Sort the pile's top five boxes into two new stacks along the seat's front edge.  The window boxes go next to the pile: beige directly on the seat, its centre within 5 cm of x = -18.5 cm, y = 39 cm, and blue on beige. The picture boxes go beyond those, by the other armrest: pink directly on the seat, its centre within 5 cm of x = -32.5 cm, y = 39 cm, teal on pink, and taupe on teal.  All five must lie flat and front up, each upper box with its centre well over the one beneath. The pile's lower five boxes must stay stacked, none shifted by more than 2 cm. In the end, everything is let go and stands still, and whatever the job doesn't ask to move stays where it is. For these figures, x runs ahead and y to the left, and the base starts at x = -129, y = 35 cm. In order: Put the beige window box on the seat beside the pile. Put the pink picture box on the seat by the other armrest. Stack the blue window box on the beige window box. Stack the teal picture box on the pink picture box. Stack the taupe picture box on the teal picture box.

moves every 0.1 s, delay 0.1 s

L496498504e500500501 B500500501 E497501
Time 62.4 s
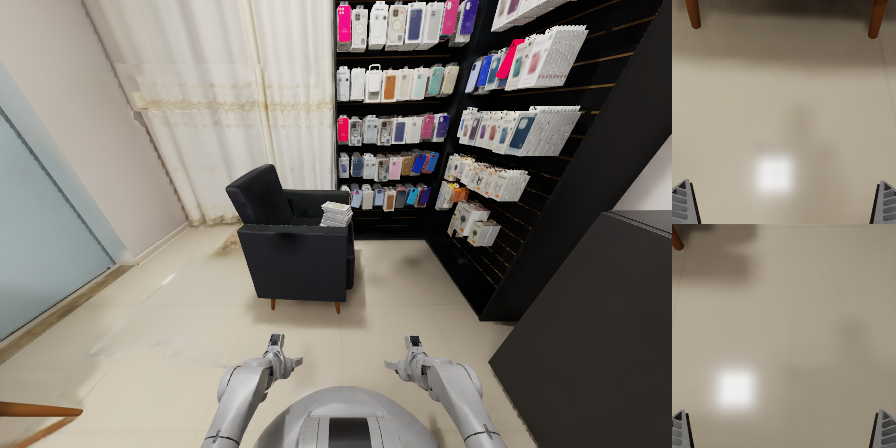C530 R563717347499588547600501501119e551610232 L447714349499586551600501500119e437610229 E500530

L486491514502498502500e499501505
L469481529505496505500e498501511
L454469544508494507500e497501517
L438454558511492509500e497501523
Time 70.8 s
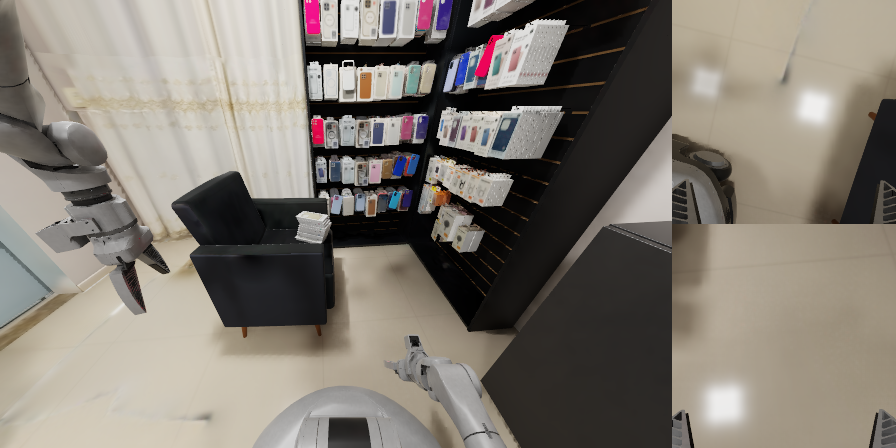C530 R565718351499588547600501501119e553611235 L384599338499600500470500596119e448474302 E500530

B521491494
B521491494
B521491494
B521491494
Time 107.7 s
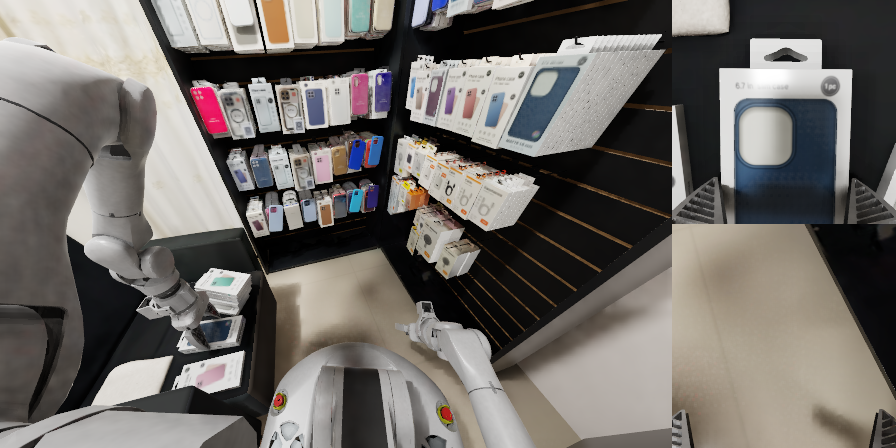C538 R574711345502588547600501494119e553604230 L391661321500600500489500599084e438505324 E504539

hold
hold
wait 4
L500500500500501500519
L500500500500501500519
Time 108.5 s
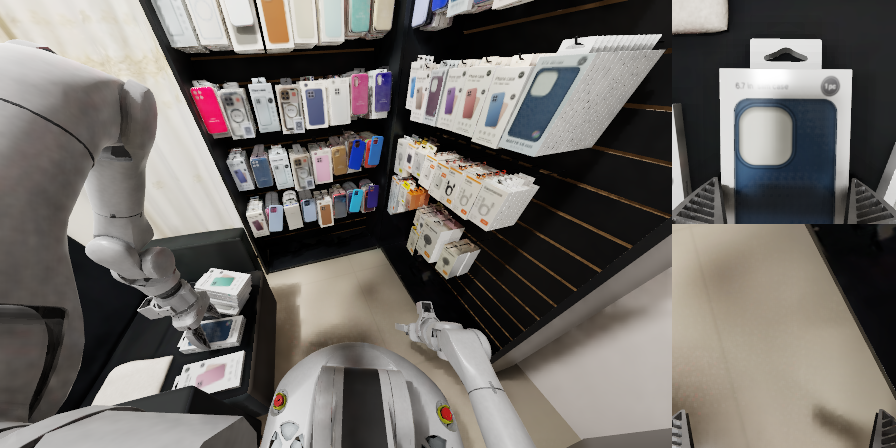C538 R574711345502588547600501494119e553604230 L392661322500600500489500599087e438506324 E504539

L500500499500501500513
hold
hold
hold
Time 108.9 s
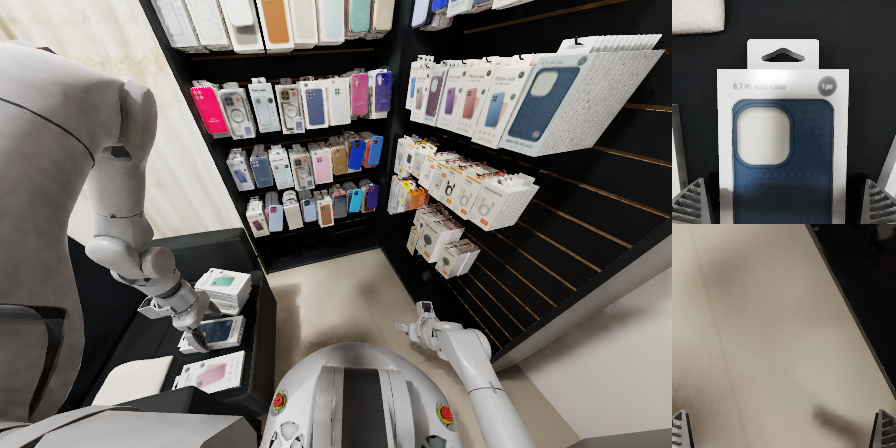C538 R574711345502588547600501494119e553604230 L392661322500600501489499599102e438505324 E504539

hold
L500488499
L500476498
L501456501
L502443502
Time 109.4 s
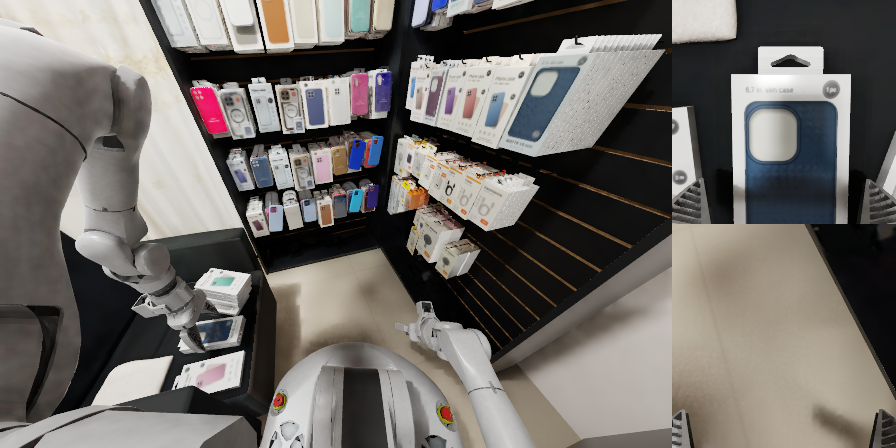C538 R574711345502588547600501494119e553604230 L391655320500600500489500599102e439500322 E504539

L503440519501502500500
L503443534501503500500
L500461554502512500500
L498478567502520500500
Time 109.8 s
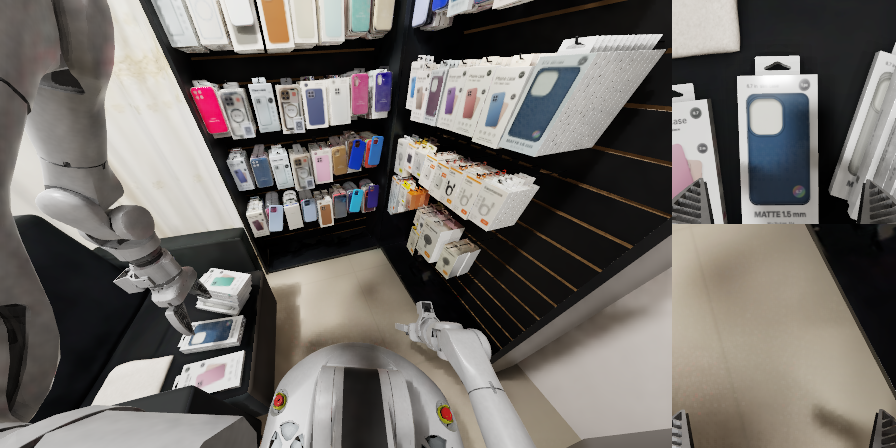C539 R572719344502588547600501495119e553612230 L390643325500600499493501600102e443495316 E504539

L500491567501522500500
L499498562501520500500
L500501546500512500500
L500502532500505500500
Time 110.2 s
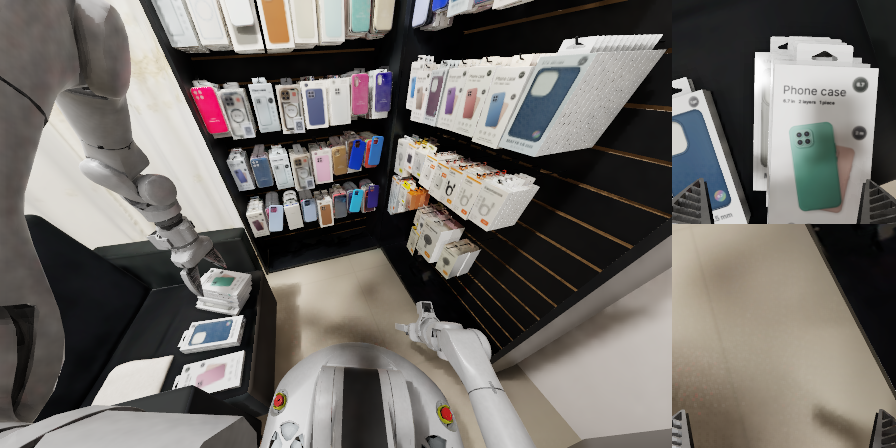C538 R574711345502588547600501494119e553604230 L391630352499600500521500598102e444490319 E504539

L501501516
L501501506
L502500501
L502500502
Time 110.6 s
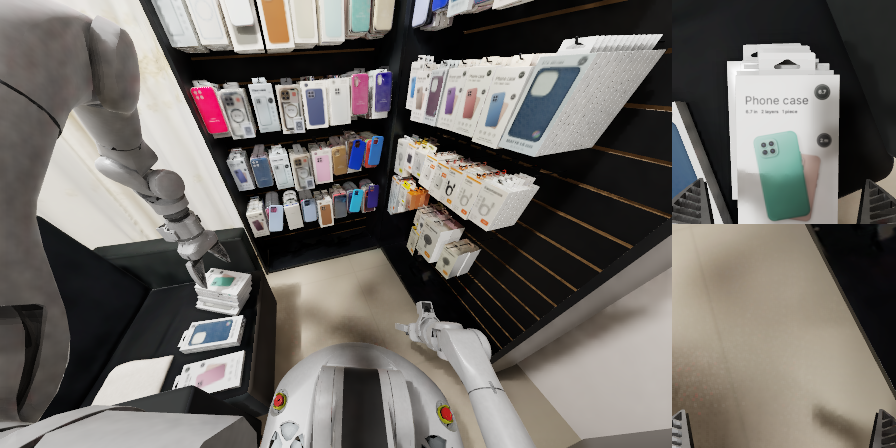C538 R574711345502588547600501494119e553604230 L391630358499600500524500597102e443493321 E504539

L502500502
L502500502
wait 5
L500509500
L500519500
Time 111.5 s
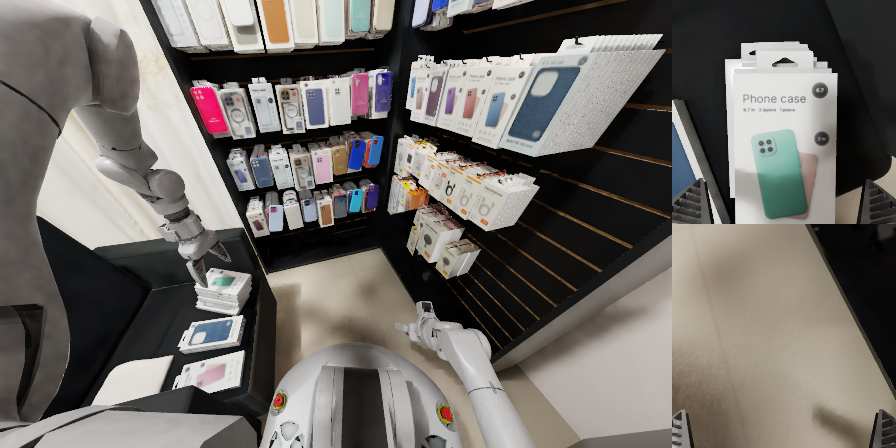C538 R574711345502588547600501494119e553604230 L392631358500600500524500597102e442494321 E504539

L499526500
L498527500500499500500
L498521500
L498515500
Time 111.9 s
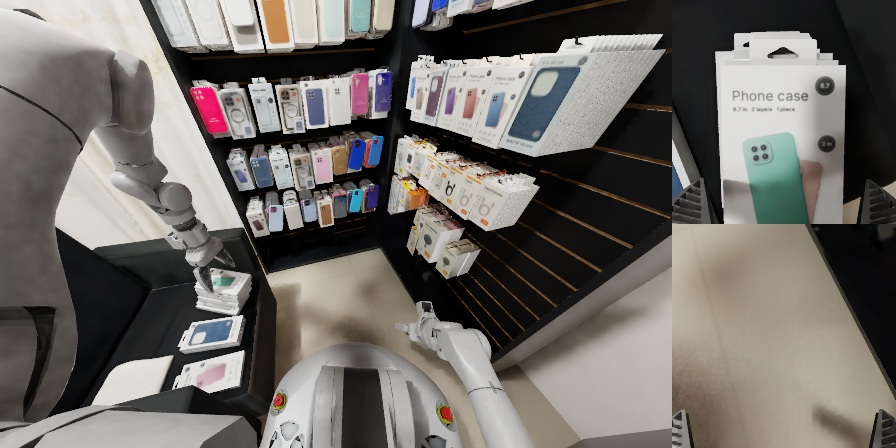C538 R574711345502588547600501494119e553604230 L392640358500600500524500597102e442500323 E504539

L498507501
L498503500
L498500501
hold
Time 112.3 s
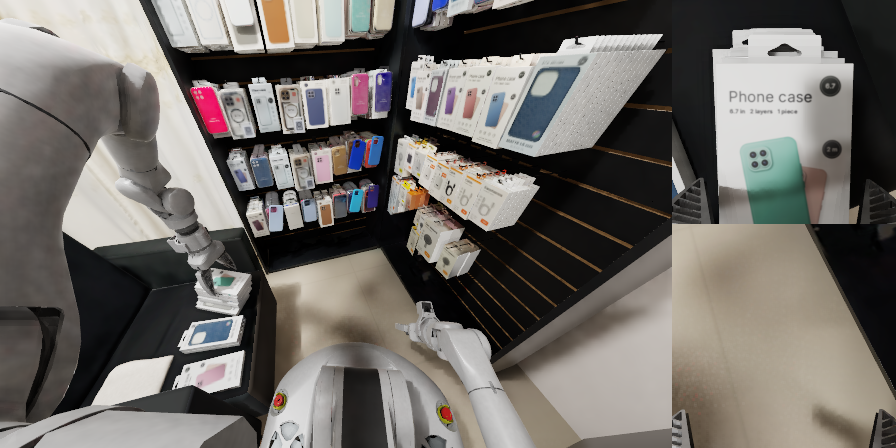C538 R574711345502588547600501494119e553604230 L392642358500600500523500597102e441502323 E504539

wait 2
L499500500500499501495
L499500500500499500495
L500500500500500500492
L500500501500500500492
L500500500500500500492
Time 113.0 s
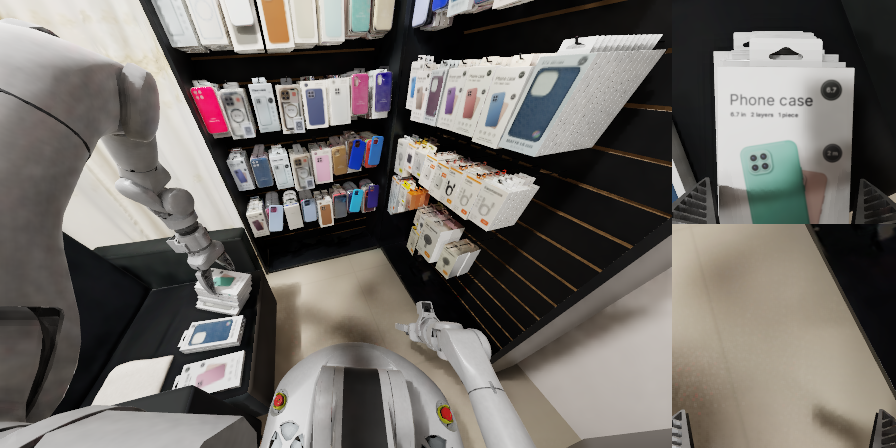C538 R574711345502588547600501494119e553604230 L392642358500600500522500597092e441502323 E504539

L500500500500500500492
L500500500500500500492
L500500500500500500495
L500500500500500500495
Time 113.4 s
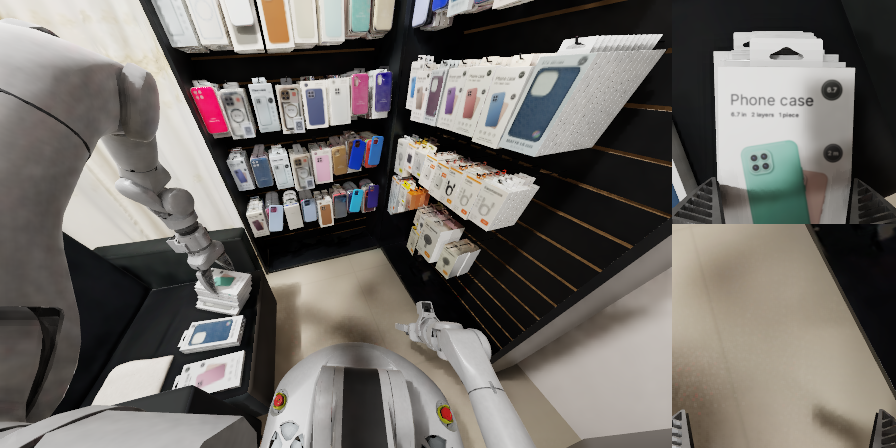C538 R574711345502588547600501494119e553604230 L392642358500600500522500597086e441501323 E504539

L501488498500500500506
L501477496
L503473477500499500500
L507475457500497500500
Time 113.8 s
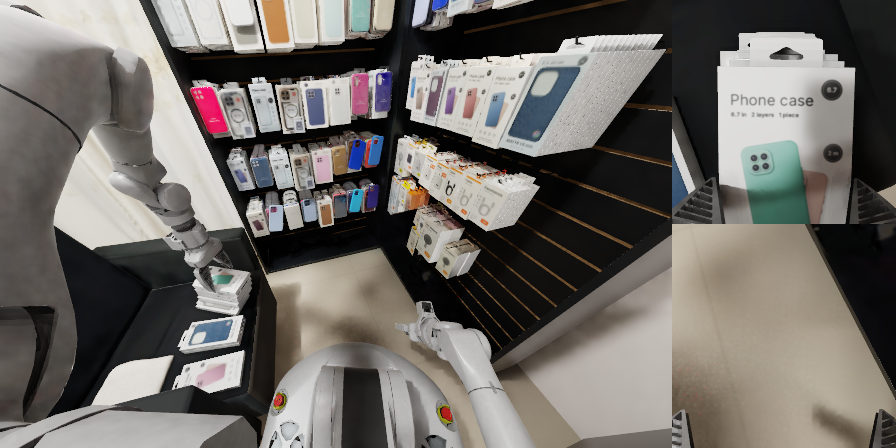C538 R574711345502588547600501494119e553604230 L392637356500600500522500598086e442497322 E504539

L510485443500490500500
L511493439500484501500
L511498436500480501500
L510498436500479500500
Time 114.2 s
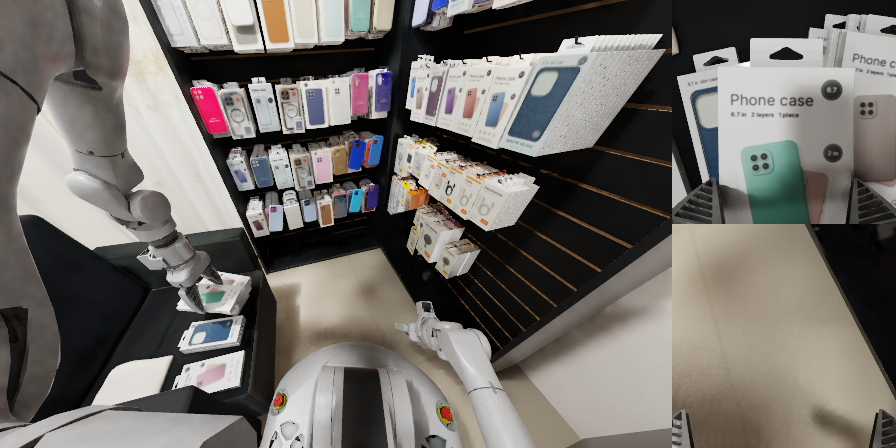C539 R572719344502588547600501495119e553612230 L395641331500600500505500600086e446494316 E504539

L510504436500482500500
L511509437500484500500
L510522441500490500500
L509534445500495500500
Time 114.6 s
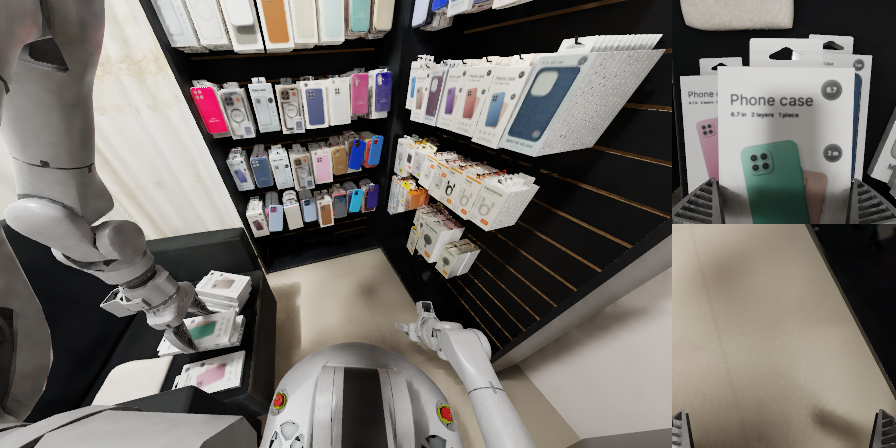C539 R572719344502588547600501495119e553612230 L399644307500600501482499598086e446491314 E504539

L507544456
L506549468
L502540481
L499531488
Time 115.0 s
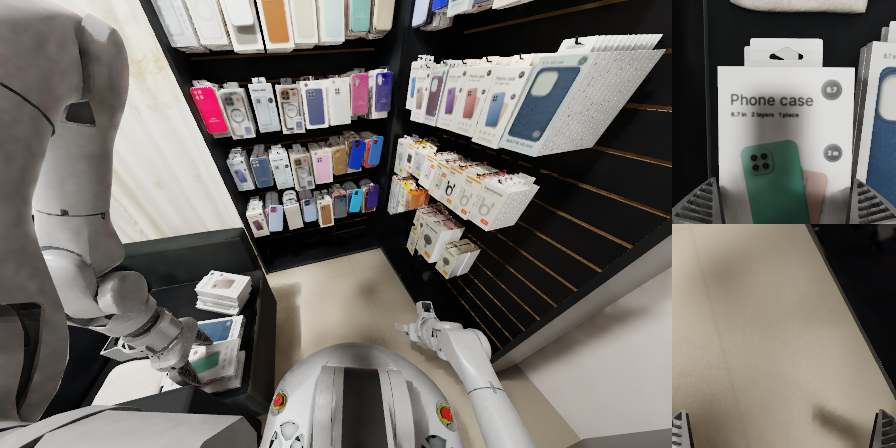C539 R572719344502588547600501495119e553612230 L402660294500600502479498598086e439502319 E504539

L498521495
L498516497
L499510498
L498508499
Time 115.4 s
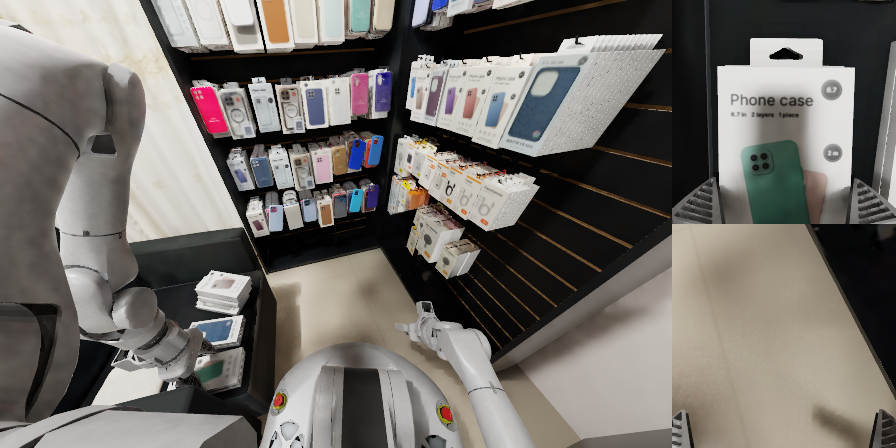C538 R574711345502588547600501494119e553604230 L403659294500600501480499598086e437502323 E504539

L498504500
L499502500
hold
hold
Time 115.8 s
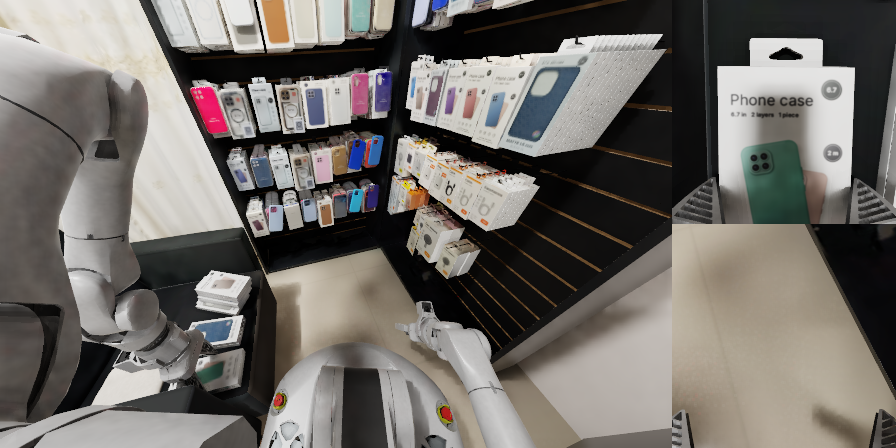C538 R574711345502588547600501494119e553604230 L403661294500600501480499598086e437503323 E504539

L499501500499500500517
L499501500499500500517
L500501500500500500511
hold
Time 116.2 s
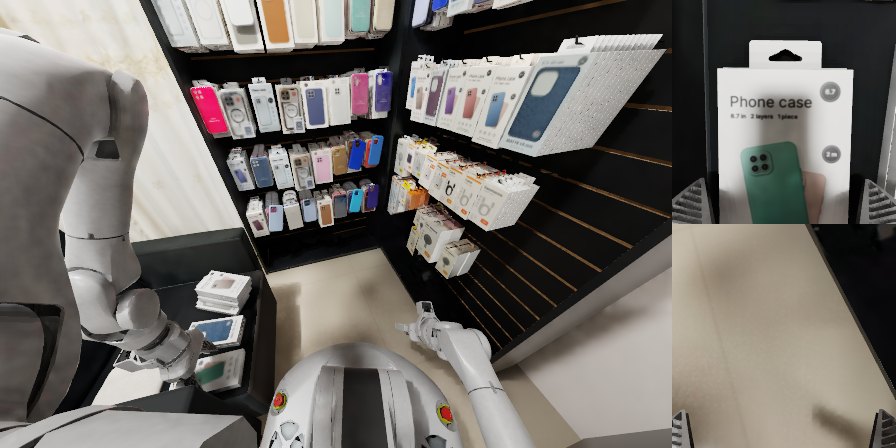C538 R574711345502588547600501494119e553604230 L403661294500600500480500598101e437503323 E504539

hold
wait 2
L500489499
L500478500
L499460506
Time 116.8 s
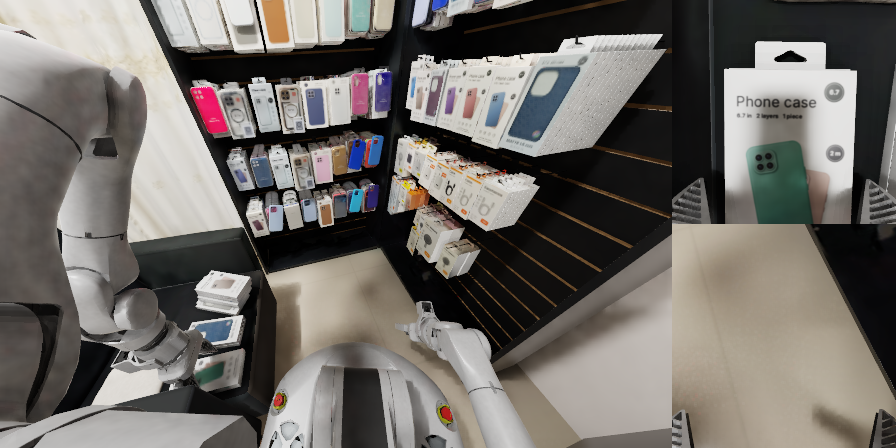C538 R574711345502588547600501494119e553604230 L403659293500600500480500598102e438501322 E504539

L500448511
L497449531
L494456547
L488469562503503501500
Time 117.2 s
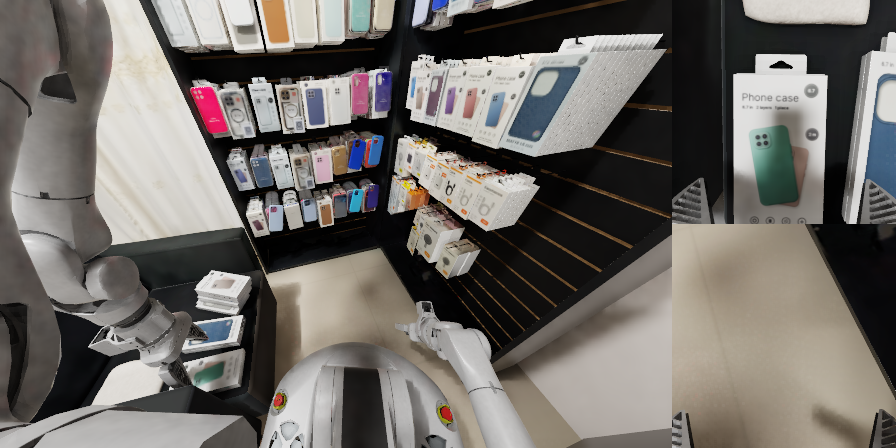C539 R572719344502588547600501495119e553612230 L401650296501600498478502598102e442495316 E504539

L486480567502505501500
L487490568501511500500
L487495567501516500500
L487498563501519500500
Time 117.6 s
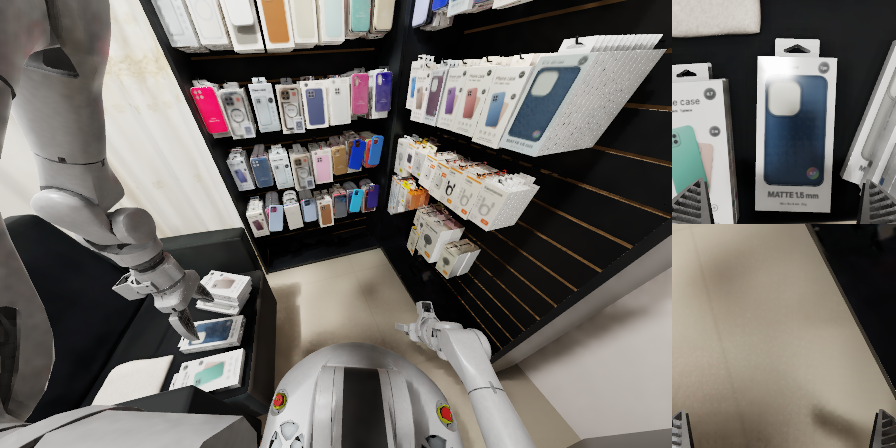C539 R572719344502588547600501495119e553612230 L396643321500600500489500599102e446491314 E504539

L487500562501521500500
L488501559500518500500
L488501555500514500500
L491501541500508500500
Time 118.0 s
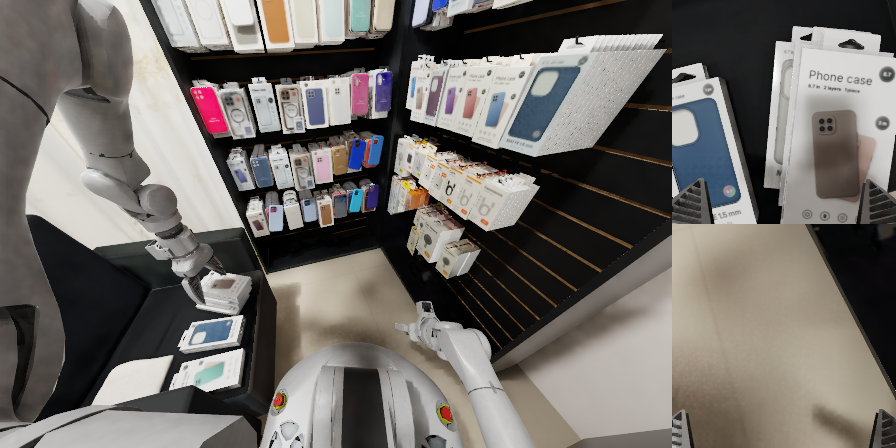C539 R572719344502588547600501495119e553612230 L391642346500600500514500599102e443499318 E504539

L493501529500504500500
L497501515
L500501505
hold
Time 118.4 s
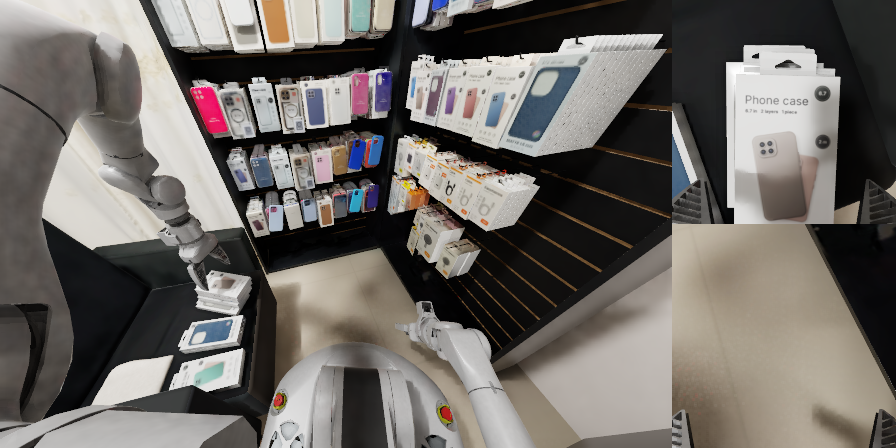C539 R572719344502588547600501495119e553612230 L388642356499600500520500598102e439505320 E504539

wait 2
L501509500
L501518500500502500500
L500524500
L498527499
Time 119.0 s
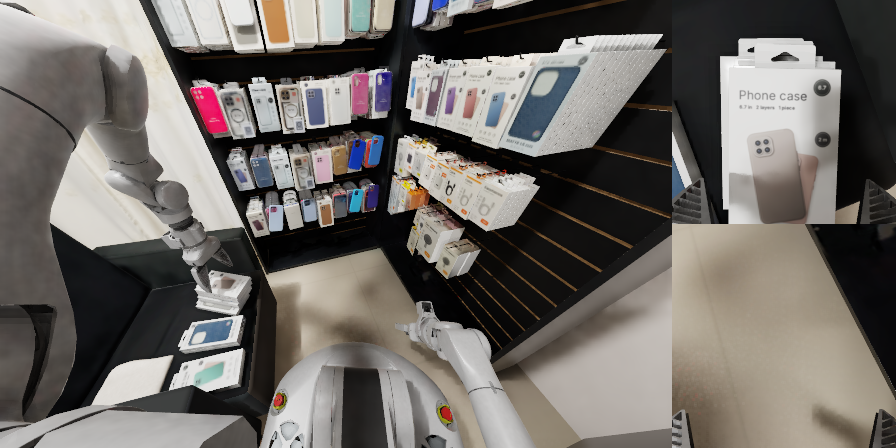C539 R572719344502588547600501495119e553612230 L389647356500600501521499598102e439507321 E504539

L497521498
L497514499
L497507501
L498502501
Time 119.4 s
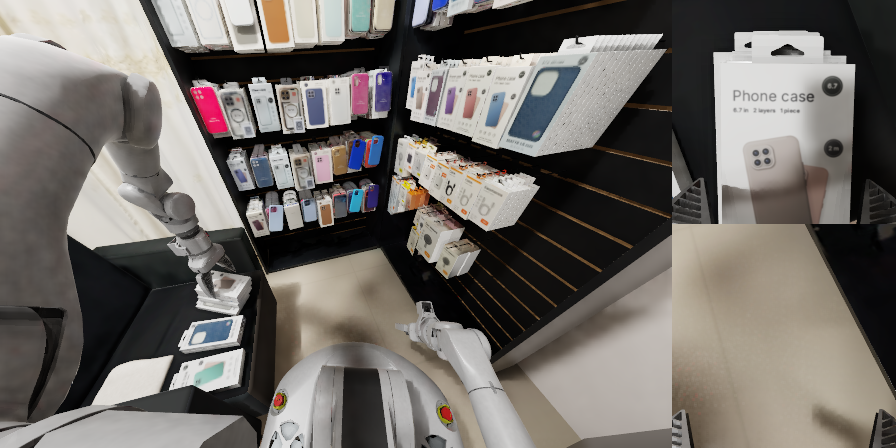C539 R572719344502588547600501495119e553612230 L389654355500600500521500598102e439513322 E504539

L498500501
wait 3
L499500501500500500495
L499500500500500500495
L499500500500500500492
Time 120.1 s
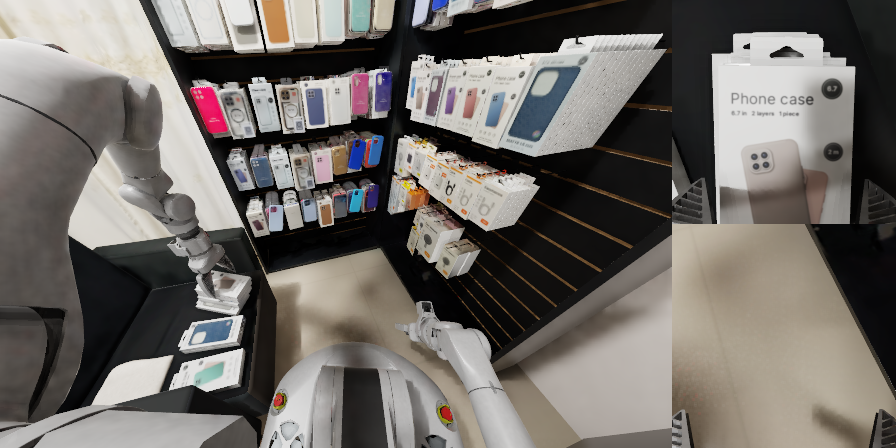C539 R572719344502588547600501495119e553612230 L389654356500600500521500598098e439513322 E504539

L500500500500500500492
L500500500500500500492
L500500500500500500492
L500500500500500500492
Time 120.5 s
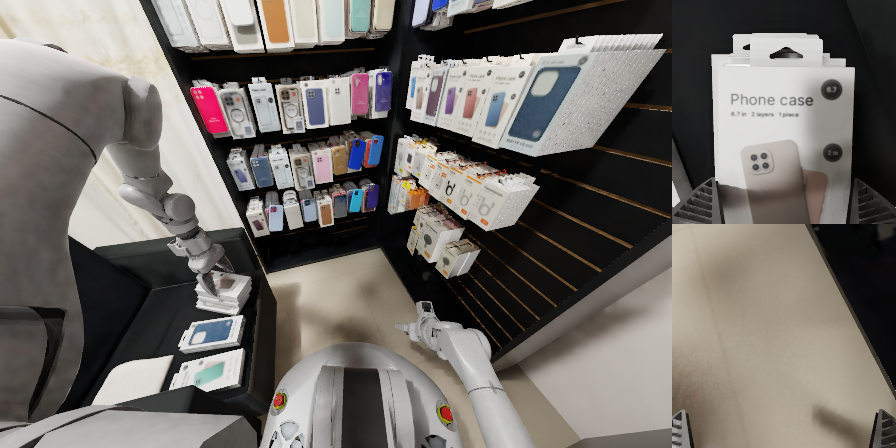C539 R572719344502588547600501495119e553612230 L388654356500600500521500598087e439513322 E504539

L500500500500500500495
L500500500500500500495
L500487498500500500506
L501474495
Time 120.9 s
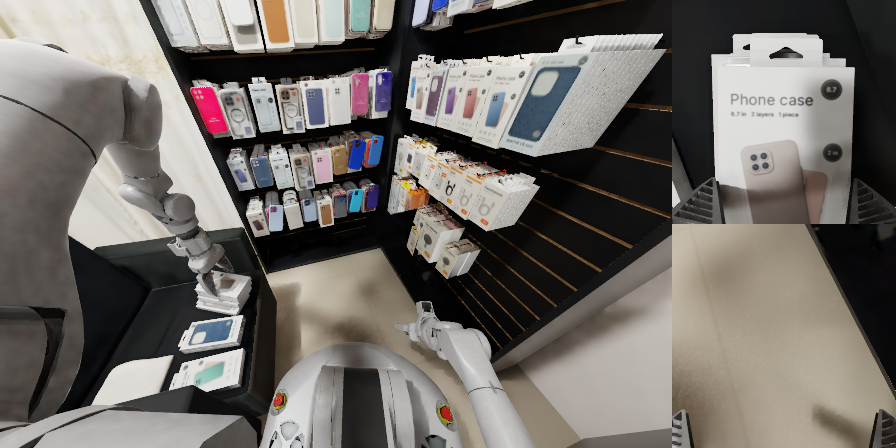C539 R572719344502588547600501495119e553612230 L388654356500600500521500598086e439512322 E504539

L506472474500498500500
L511476453500494500500
L513486439500486500500
L513492436500480500500
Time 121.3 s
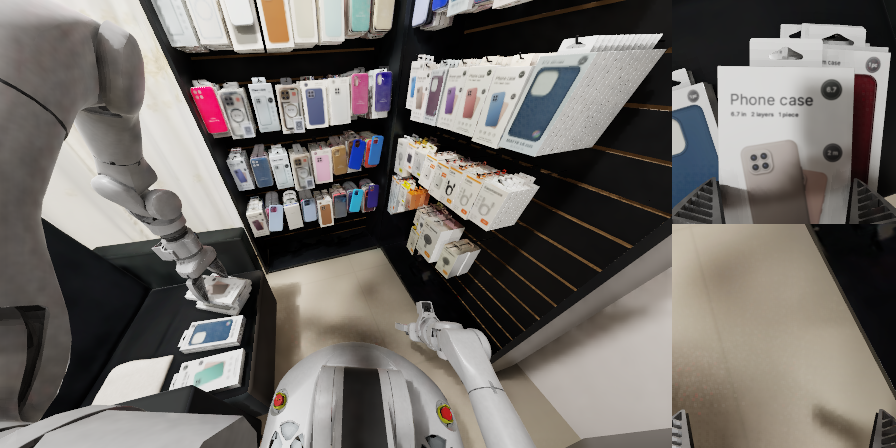C539 R572719344502588547600501495119e553612230 L391646342500600500514500599086e442501319 E504539

L513497433500478500500
L513499433500478501500
L514505434500484501500
L513511434500490500500
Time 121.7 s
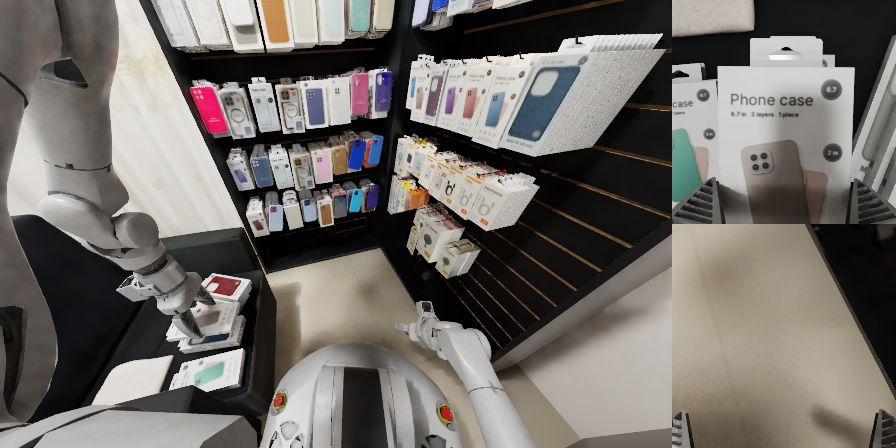C539 R572719344502588547600501495119e553612230 L397646315500600500485500599086e445493315 E504539

L511524442500496500500
L510536449
L508537465
L504532478
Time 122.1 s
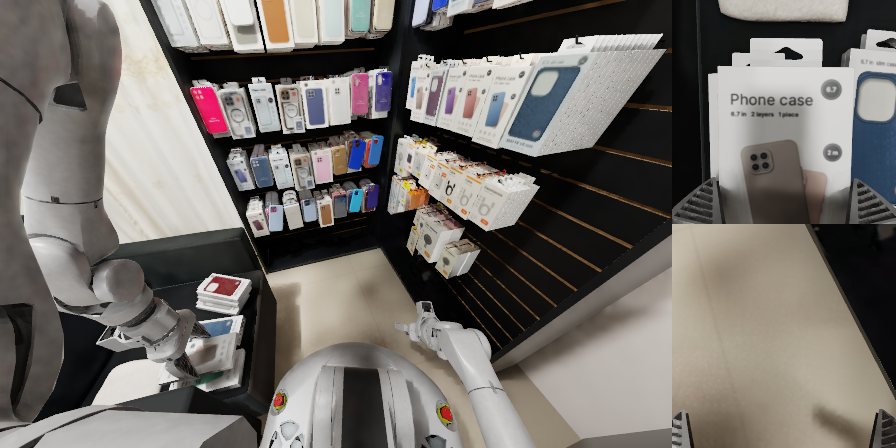C539 R572719344502588547600501495119e553612230 L401656296499600502480498598086e441498317 E504539

L500523491
L499517496
L499511499
L499508499
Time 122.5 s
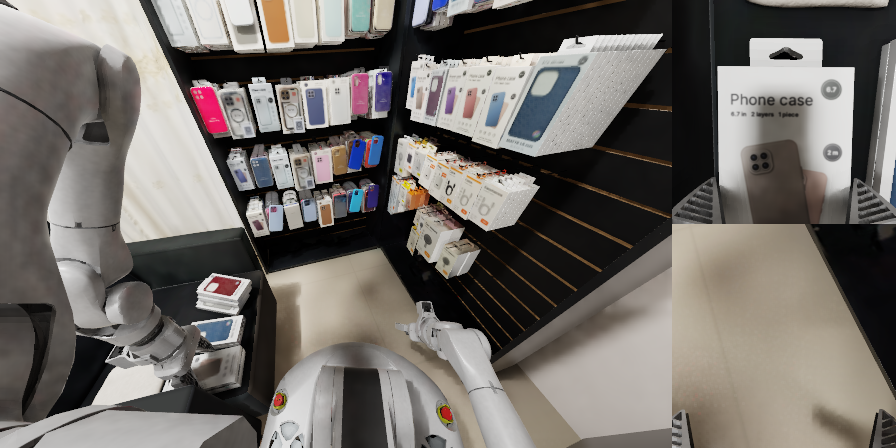C539 R572719344502588547600501495119e553612230 L402664292500600500480500598086e437507320 E504539

L499505500
L499502501
L499501501
L499501502
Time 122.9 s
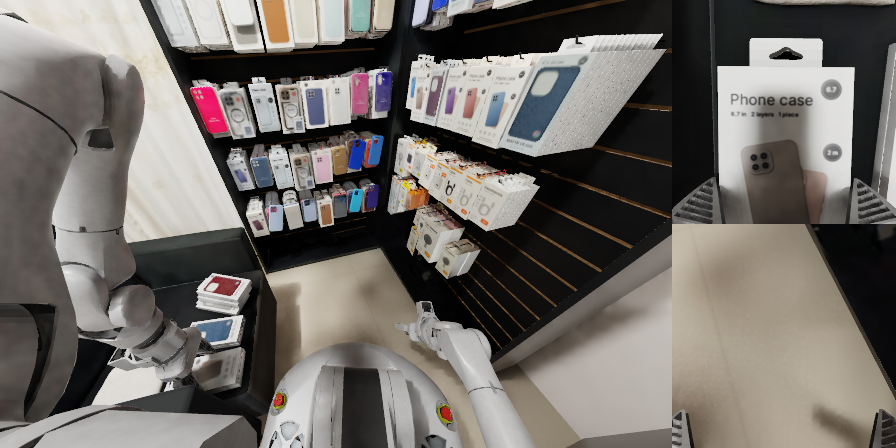C539 R572719344502588547600501495119e553612230 L402665291500600500480500598086e437508320 E504539

L499501502
hold
hold
hold
L500500500500500500517
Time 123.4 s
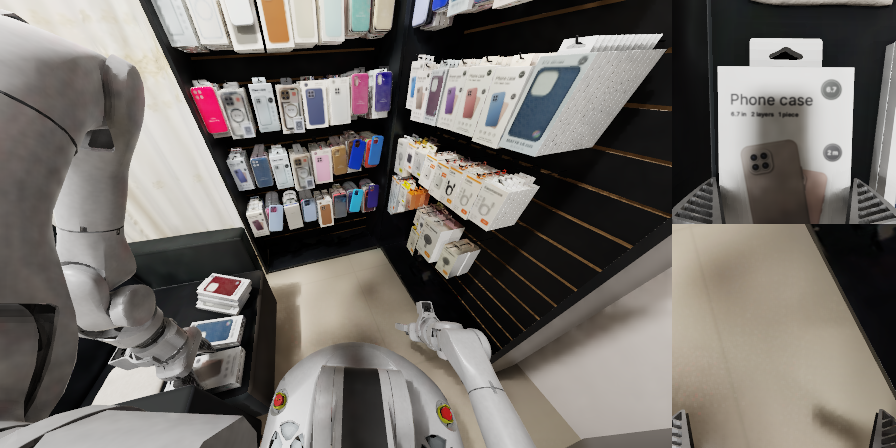C539 R572719344502588547600501495119e553612230 L402666292500600501480499598086e437508320 E504539

L500500499500500500517
L500500500500500500511
hold
hold
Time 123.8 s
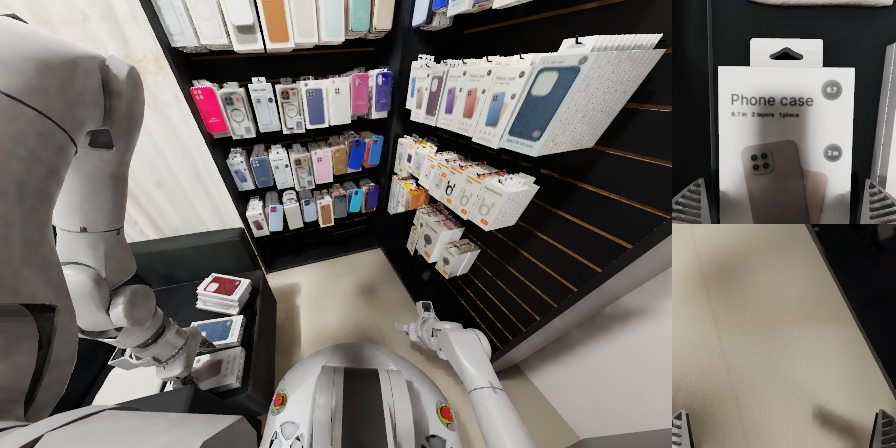C539 R572719344502588547600501495119e553612230 L402666292500600500480499598101e437507320 E504539

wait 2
L500487500
L500474500
L501453504
L502439509
L501433522
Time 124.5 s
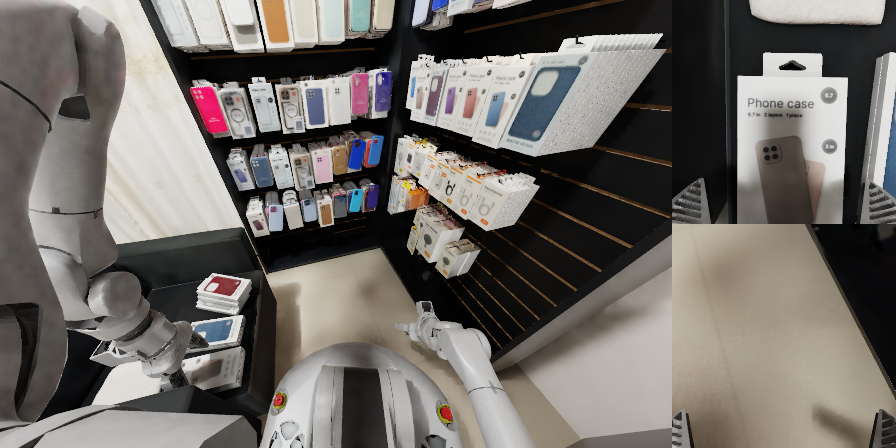C539 R572719344502588547600501495119e553612230 L401653291499600499479501598101e441498316 E504539

L500433531
L498438543
L496443552
L494449559
